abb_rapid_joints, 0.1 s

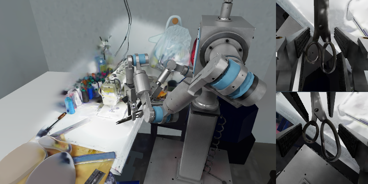R joints 94 -107 -107 -102 6 76 -20, 375 42 66, 45 48 -75, 60 -79 -14, 68. L joints -119 -108 145 -86 -16 116 -109, 405 73 61, 0 -1 -100, 72 -69 0, 46. Camera 123 890 754, 24 -82 -52, -96 -28 -1
T_ROB_R: MoveAbsJ [94.4,-107.3,-107.1,-102.3,5.8,76.1,-19.6], vmax, fine, tool0;
T_ROB_R: g_MoveTo 68.5;
T_ROB_L: MoveAbsJ [-118.9,-108.1,145.3,-86.2,-16.0,116.1,-109.2], vmax, fine, tool0;
T_ROB_L: g_MoveTo 45.7;

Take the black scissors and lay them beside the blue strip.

T_ROB_R: MoveAbsJ [94.3,-107.4,-107.2,-102.4,5.7,75.9,-19.6], vmax, fine, tool0;
T_ROB_R: g_MoveTo 27.2;
T_ROB_L: MoveAbsJ [-119.0,-108.2,145.4,-85.9,-16.0,116.1,-109.2], vmax, fine, tool0;
T_ROB_L: g_MoveTo 0.0;
